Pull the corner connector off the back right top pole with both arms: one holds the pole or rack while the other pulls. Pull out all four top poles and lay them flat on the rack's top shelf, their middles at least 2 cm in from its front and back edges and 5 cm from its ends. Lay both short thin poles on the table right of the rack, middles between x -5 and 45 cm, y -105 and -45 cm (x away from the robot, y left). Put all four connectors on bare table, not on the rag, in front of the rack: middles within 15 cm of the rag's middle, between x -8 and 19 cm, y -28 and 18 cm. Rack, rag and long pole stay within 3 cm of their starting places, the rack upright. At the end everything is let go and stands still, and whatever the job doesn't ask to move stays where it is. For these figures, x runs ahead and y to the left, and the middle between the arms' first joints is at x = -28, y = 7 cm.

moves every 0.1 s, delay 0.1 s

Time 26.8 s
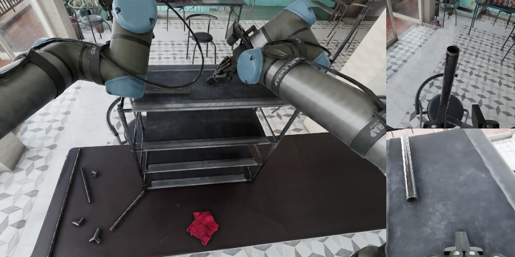C549 R519598394433574511515499599000 L453575408469555578589488544033

R500503500 L491483493505500513500
R500503500 L495488494503500508500
R500503500 L498494497502500503500
R500503500 L499496498
R500503500 L500498499
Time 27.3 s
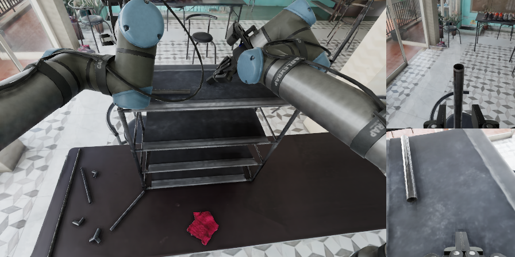C549 R519598394433574511515499599000 L450570406462544581591500542033

R500503500
R500503500 L500498499
R500503500 L500498499
R500503500 L500498500
R500503500
R501503500
R500503500
R500503500
R500503500
R500503500
R500503500
R500503500 L498503505
R501503500 L496505509
R500503500 L495507514
R500503500 L494507514
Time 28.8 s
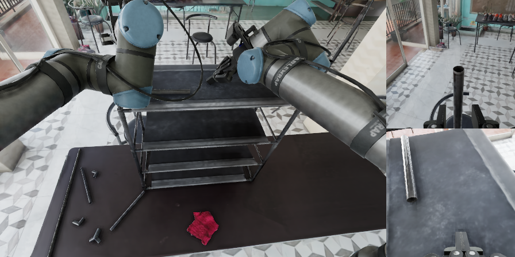C549 R519598394433574511515499599000 L449571408462544581591500542033

R500503500 L494508514
R501503500 L493508513
R500503500 L496505509
R500503500 L496504509
R500503500 L496505509
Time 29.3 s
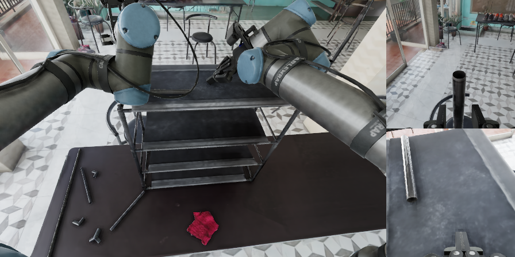C549 R519598394433574511515499599000 L447573413462544581591500542033

R500503500 L495506509
R500503500 L497504506
R500503500 L498503504
R500503500 L498502503500500500468
R501503500 L498502502500500500468
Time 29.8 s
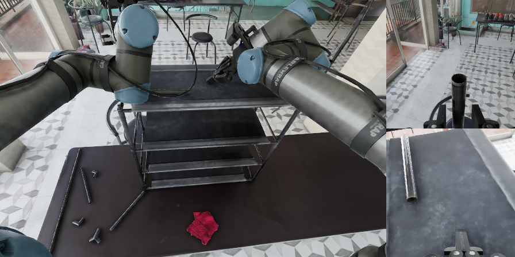C549 R519598394433574511515499599000 L446575416462544581591500542032

R501503500 L499501502500500500469
R500503500 L499501502500500500484
R500503500 L499501502500500500486
R500503500 L499502501500500500486
R500503500 L499500501500500500486
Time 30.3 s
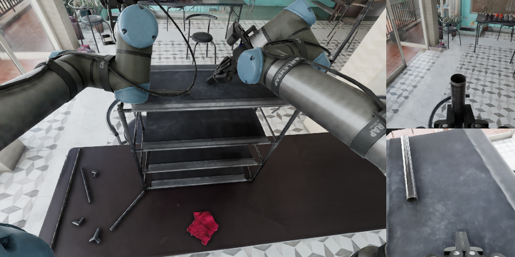C549 R519598394433574511515499599000 L446575417462544582591500542015

R501503500 L499499500
R500503500 L499497500
R500503499 L499496500
R500503499 L499492500
R501503499 L499489500
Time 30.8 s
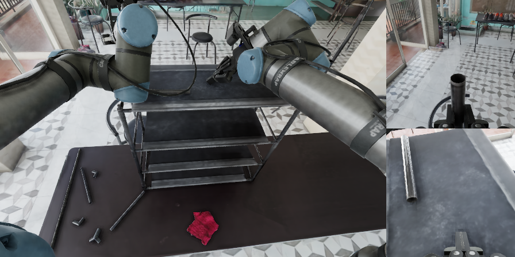C549 R519598394433574511515499599000 L446575417462544581591500542015

R501503500 L499485500
R501503499 L499481499
R500503500 L499479499
R500503500 L500482499
R500503500 L500487499
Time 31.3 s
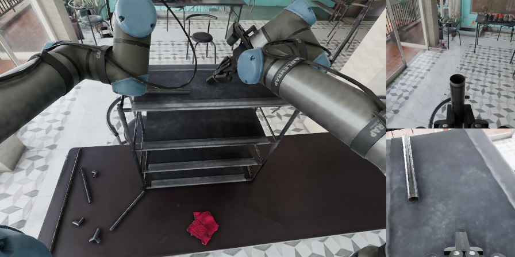C549 R519598394433574511515499599000 L446569417462544581591500542015

R500503500 L500493499
R500503500 L500498499
R500503500
R500503500
R500503500
R500503500
R500503500
R500503500
R500503500
R500503500
R500503500
R500503500
R503497499499502499500 L505501498498498497490
R505492498500504500500 L511502497496496494490
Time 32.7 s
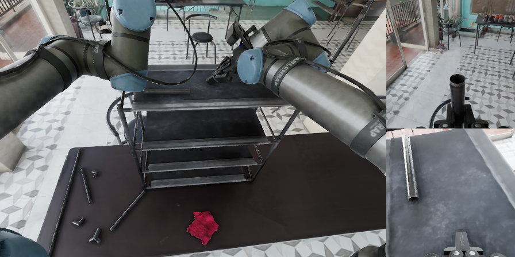C549 R519598394433574511515499599000 L446567417462544581591500543015

R508488497500505500500 L516502496495494491490
R508485497502505501500 L516504496495494491490
R509485497501506501500 L516505496495494491490
R510486496502506501500 L516505496495494492490
R511487496502507501532 L516504497495494492490
